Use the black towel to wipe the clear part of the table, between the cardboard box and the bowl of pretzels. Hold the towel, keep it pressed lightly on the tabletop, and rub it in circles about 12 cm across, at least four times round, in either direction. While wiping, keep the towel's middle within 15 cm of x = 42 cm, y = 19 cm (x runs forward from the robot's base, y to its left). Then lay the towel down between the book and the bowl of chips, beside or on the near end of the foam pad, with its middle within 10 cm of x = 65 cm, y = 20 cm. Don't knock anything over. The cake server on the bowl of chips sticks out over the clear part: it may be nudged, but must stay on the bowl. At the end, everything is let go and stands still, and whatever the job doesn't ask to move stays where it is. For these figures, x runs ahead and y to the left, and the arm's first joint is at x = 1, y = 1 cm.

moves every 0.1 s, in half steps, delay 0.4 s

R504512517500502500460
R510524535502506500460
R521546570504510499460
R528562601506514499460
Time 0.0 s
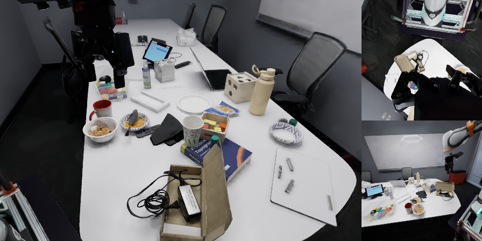C536 R459552346501598480417512554088e393466263

R533582633506520499470
R539592652506524501479
R546600668508526502489
R549604673507528504500
R552606676507528504500
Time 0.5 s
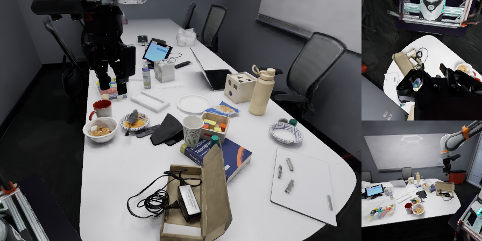C536 R462560355502598483419512557046e398464271

R554606676508528502500
R556604677508528502500
R559604675506526499500
R559604673507526497500
R559606673507526497500
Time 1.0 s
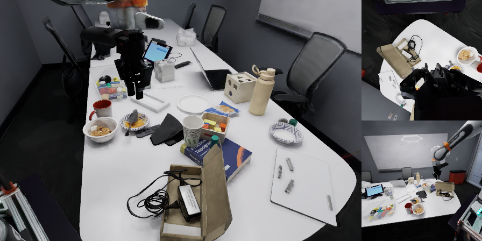C536 R469578383500599488428509569035e417462295

R555612673509526496500
R553616672509524496500
R553626666507524495500
R554632658507524495500
R551630637507524495500
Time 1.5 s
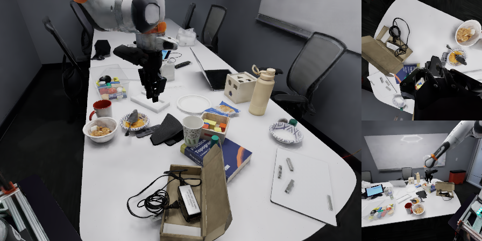C536 R478598413498600493440504580035e437475322

R547626617508522494500
R539606589506518493500
R534588569506514493500
R527562551504512493500
R524542540504510493500
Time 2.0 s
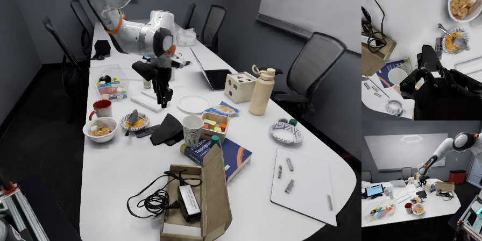C536 R483619434497600497450501586035e447492339

R520524529504508493500
R517514522504506493500
R514504518502504492500
R513500513501504494500
R513498513501502494500
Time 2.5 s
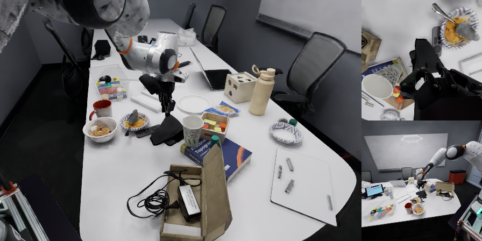C536 R486633441497600499455500589035e450505347

R512498511501502494500
R512500511501502494500
R510500509501502494500
R506500508
R503502505
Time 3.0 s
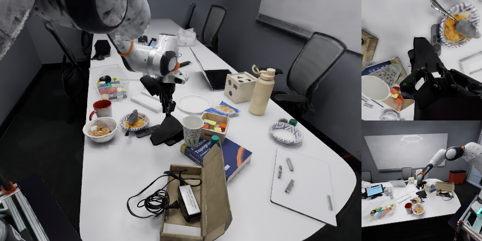C536 R486633442497600500456499590035e450507347

hold
hold
hold
hold
hold
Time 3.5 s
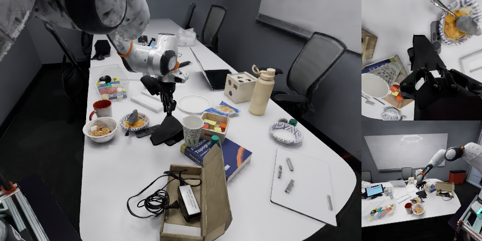C536 R487634443500600500457500590035e450508348

hold
R500516500
R500534502500502502500
R501554504
R500566508500504500500
R502568509
R502564511
R502554511500504500500
R502536509
R502528509
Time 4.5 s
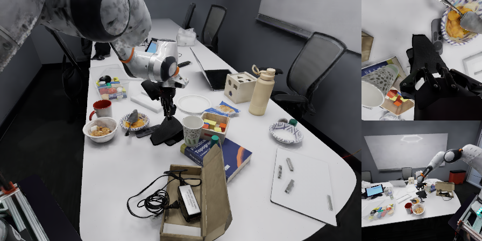C536 R487642443500600500458500591035e450512350

R503524507
R503524507
R501524504
R501528504
R499532504
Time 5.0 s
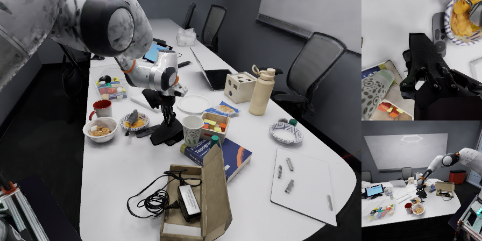C536 R487650444500600500459500591035e451518352

R500532502
R500530502
R500528502500502500465
R498526502500502500465
R498526500500502500469
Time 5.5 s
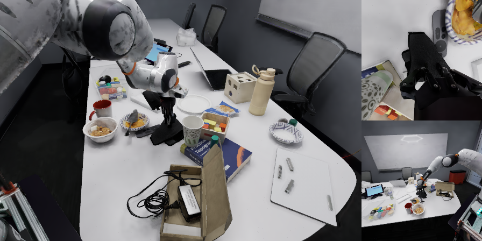C536 R488651444500600500459500591035e451520353

R499528496498502502479
R497526497500502502488
R494524499500500502491
R494524499500500502491
R494524499500500502491
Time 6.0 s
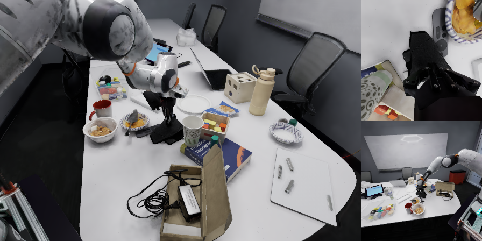C536 R488652444501600500460500591009e451521353

R494524499
R494522499
R494522499
R494522499
R494522499
R494522499
R494522499
R494522499
R500500500500500500491
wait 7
R497478495
R494454490
R487422477
R476396460
R462372432498516502491
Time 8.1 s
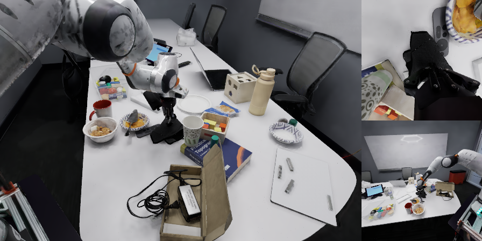C536 R489652445501600500460500592009e451519353

R449360406498532502491
R454390414497528503491
R443396399499536504491
R433402390499542504491
R421420386499544504491
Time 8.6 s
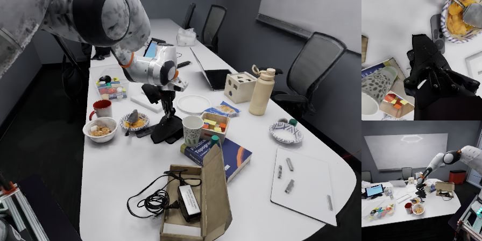C536 R487638442502600501464500593009e448509349

R415432386499542504491
R414444390501540504491
R433460415502528502491
R435470417502528502491
R430478419502530502491
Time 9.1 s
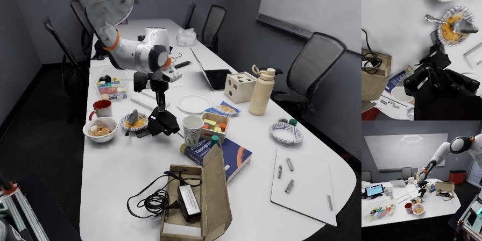C536 R478624428502600499487501599009e442491340

R421484414503534503491
R436484430503526503491
R432482427502526502491
R431482425502530502491
R424482419502534502491
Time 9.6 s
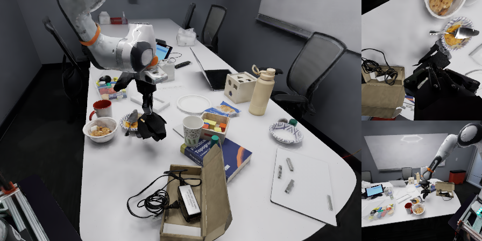C536 R468621416502600499506501600009e435481333

R437484432503526503491
R436482430503526503491
R433482425503530503491
R426484418502534502491
R439484433502526502491
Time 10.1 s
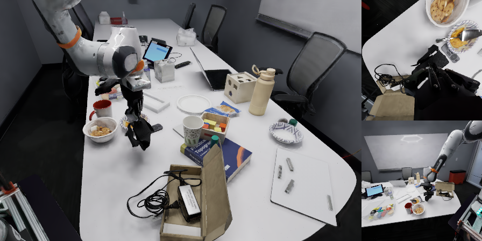C536 R457621406501600499522501597009e430475327

R436484430502526502491
R434484428503530503491
R428486420503534503491
R441486433503526503491
R449492425502516502491
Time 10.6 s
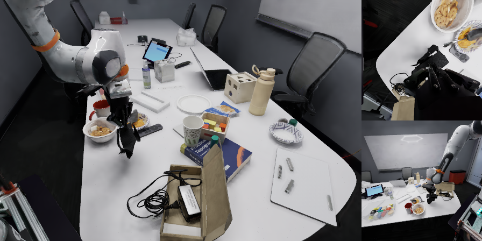C536 R446621395501600499539501592009e424470321

R457498418502510500491
R461504411502506500491
R495516425
R529524443
R562532461
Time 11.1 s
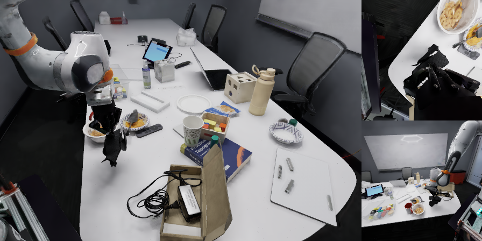C536 R437622385500600499550501587009e422468316

R557526476
R563536492
R565542504
R574550517
R560542516
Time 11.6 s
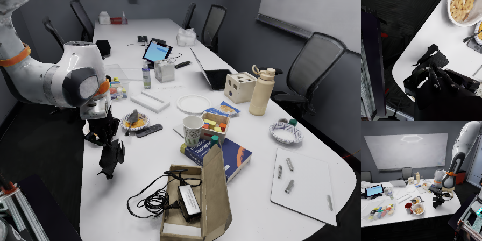C536 R441626376501600500553500585009e423468316

R558550525
R552554534
R550556540
R544552539
R537548535
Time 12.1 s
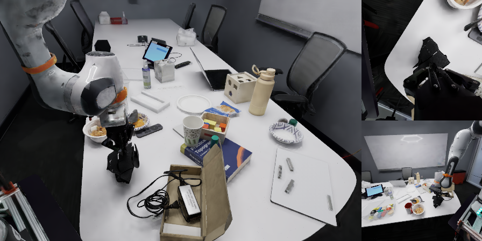C536 R453633378501600500553500585009e429473323

R530542529
R523534526
R519528523
R514522518
R513518515
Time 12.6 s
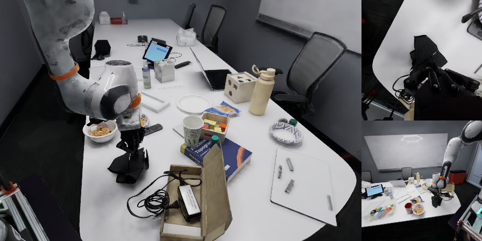C536 R460640383502600499553500585009e434479331

R511516513
R511516513
R511516513
R508512510
R505508505
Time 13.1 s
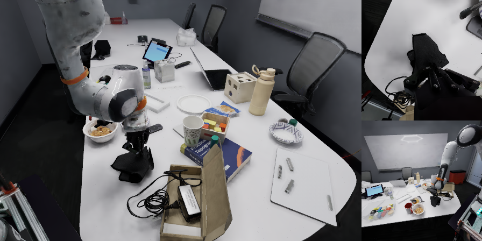C536 R463644387502600499552500585009e436483335

R502506502
hold
hold
hold
hold
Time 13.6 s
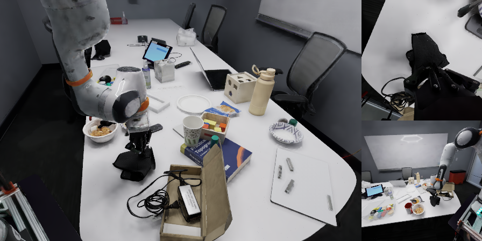C536 R464646388502600499552500585009e437485337

hold
R496500501
R496500501
hold
hold
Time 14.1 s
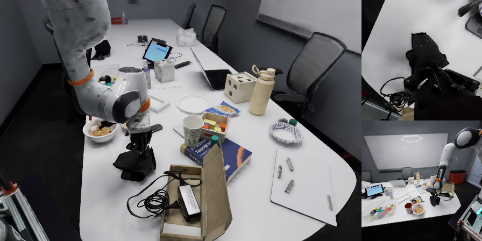C536 R465646388501600500552500586009e438485337

hold
hold
hold
hold
hold
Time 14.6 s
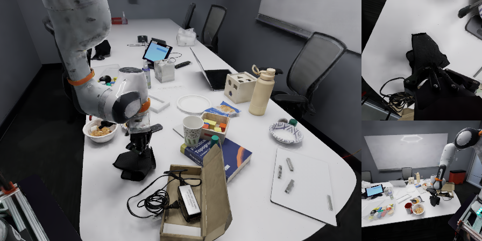C536 R464646388500600500551500586009e438485337

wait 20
R490504526500498502491
R477510554501498504491
R469516573
R448522576
R429528568
R420530556
R409530533
R407528512
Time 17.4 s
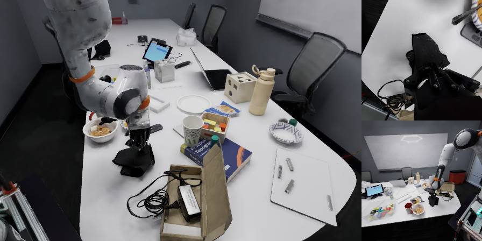C536 R461647396498600500550501587009e437487339

R411524496
R417522469
R422518445
R431516433
R450512413
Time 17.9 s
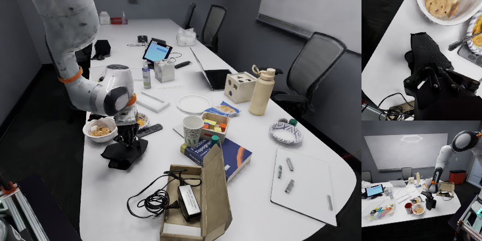C536 R444650402497600499550502587009e430490344

R463506393
R473504383
R497504378
R517504379
R532504386
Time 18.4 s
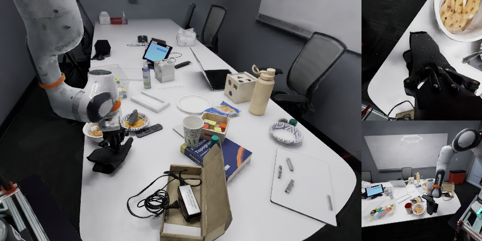C536 R435652395498600501550501587009e426489344

R555506402
R572508418
R579506434502494500491
R587506458502492500491
R593506480502492500491
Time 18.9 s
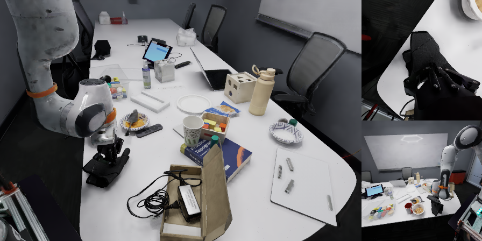C536 R439653378498600500552501585009e430486341

R591508498502492500491
R582510527500494500491
R572514553500492500491
R561516567500492500491
R541518583500492500491
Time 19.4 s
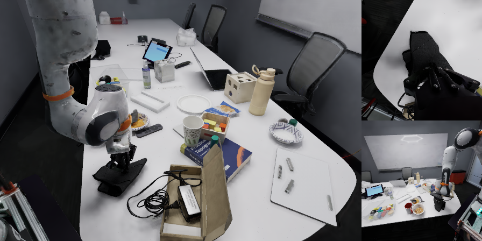C536 R453653373498600500553500585009e437486338

R524522592500492500491
R514522593500492500491
R485522593500492498491
R461522592500494498491
R448522585
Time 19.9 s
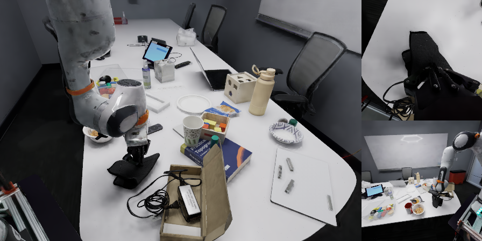C536 R463653385498600500552501585009e441489339

R428524566
R415524548
R411524531
R405522505
R400522481
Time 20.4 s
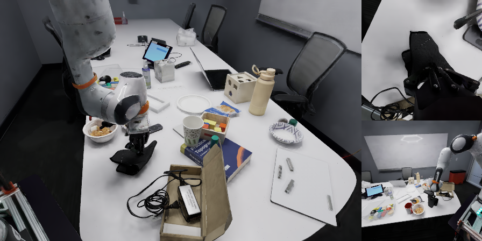C536 R458653399498600501550500587009e437492343

R404524464
R410522434
R416520409
R424518392
R446516375
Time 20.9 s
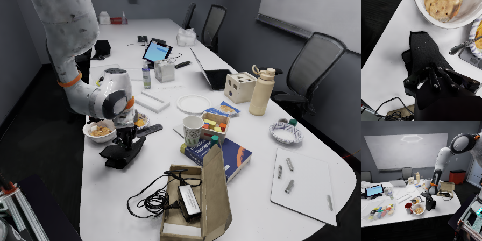C536 R444653404498600501550500587009e430492346

R466514361
R483514359
R513512363
R535512373
R551510382
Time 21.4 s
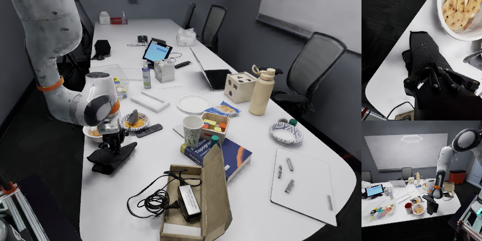C536 R435653394499600503550498587009e426489344

R571510405
R584510427498494502491
R588510446500494502491
R589510477500494502491
R590508502500494502491
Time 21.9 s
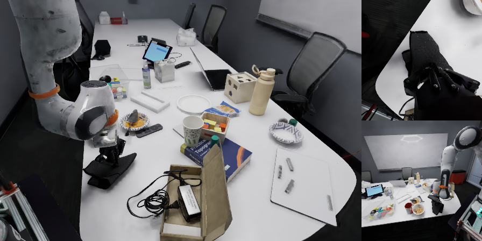C536 R441653378499600501552500585009e431487341

R583510523500494502491
R568512552500492500491
R553516574500492500491
R541518583500492500491
R518520592500492500491
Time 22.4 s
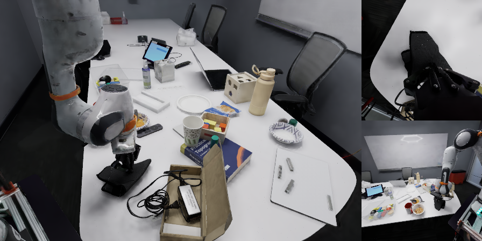C536 R457653374498600500553501585009e439487338

R499522596500492498491
R485522595500492498491
R458522587500494498491
R440522576
R430522566
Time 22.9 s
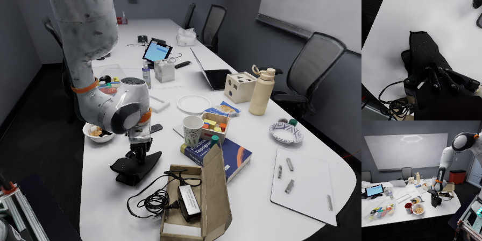C536 R464653388497600501552501585009e441489339

R416522543
R404522523
R403522505
R402522478
R404522454
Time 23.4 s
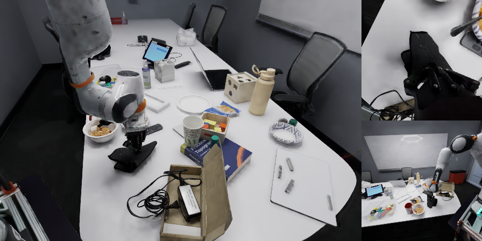C536 R455653401498600501550500587009e436492344

R410518436
R426516436
R443516426
R458516423
R466514423
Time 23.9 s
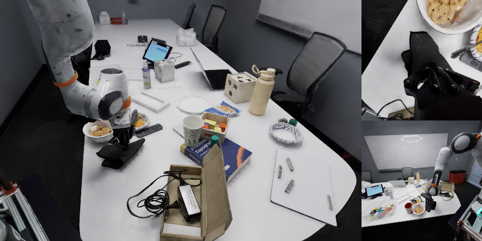C536 R440653402498600502549499587009e428492346

R470514423
R474514426
R476512433
R478512435
R479512440
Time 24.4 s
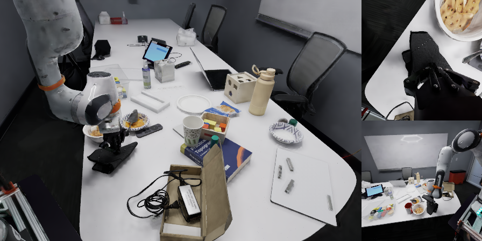C536 R436653396498600502550499587009e426490345

R480512442
R482512445
R482512451
R485512456
R487512460
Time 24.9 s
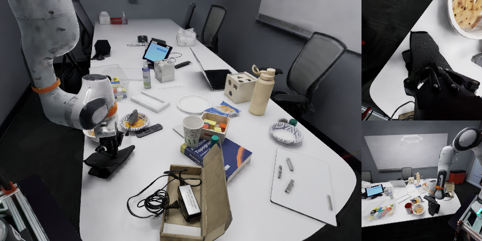C536 R434653391498600502550499587009e425489344

R486512464
R500500500500500500491
hold
hold
hold
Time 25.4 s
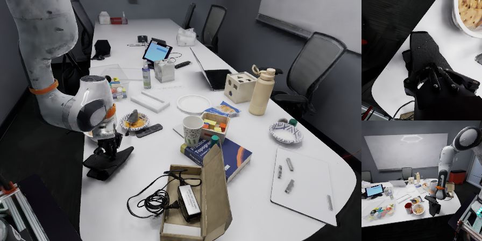C536 R434653390498600502550499587009e425488344

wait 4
R501500469498502500491
R502502439497502497491
R503502416495504497491
R525504401
R545504393
R560504397
R581504416
R595502435
R598504455
R598504485502494498491
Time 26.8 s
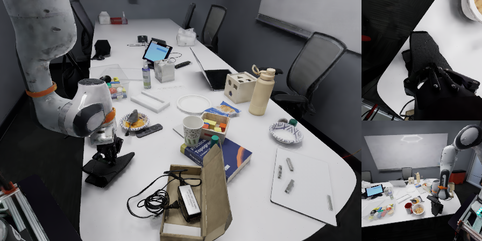C536 R439653378499600500553501585009e428487341

R594504511502492498491
R587506532500492498491
R569512559500492500491
R554516578500492500491
R542522585500492500491
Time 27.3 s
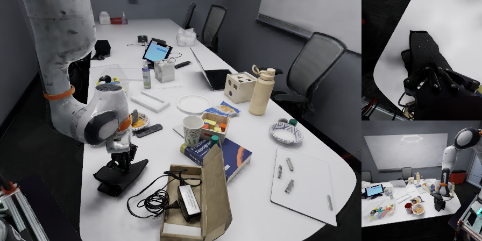C536 R456653374500600500554500584009e436487339

R518522592500492500491
R499526594500492498491
R483526594500492498491
R456526586498494498491
R436524576
